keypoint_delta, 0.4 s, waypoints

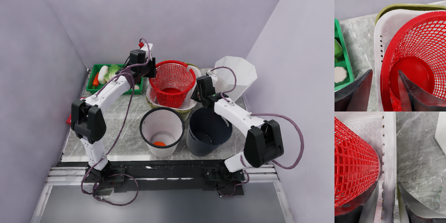R 182 695 524, 3 62 78, 94 25 -23, 32. L -73 614 632, 33 45 83, 94 -14 -30, 42. Camera 864, 2 86 51, 100 -2 0

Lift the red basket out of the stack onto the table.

R500500500530508493470492507 L500494500461504513540492488
